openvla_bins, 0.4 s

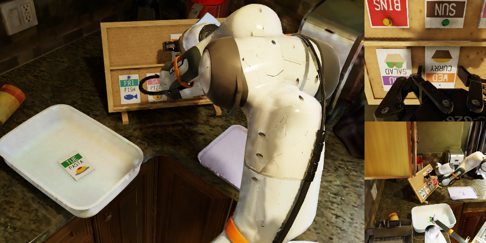R -3 -243 1213, -22 -14 96, -97 10 -21, 69. Camera 837, 8 -73 -68

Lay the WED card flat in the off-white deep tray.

128 127 129 128 128 128 72
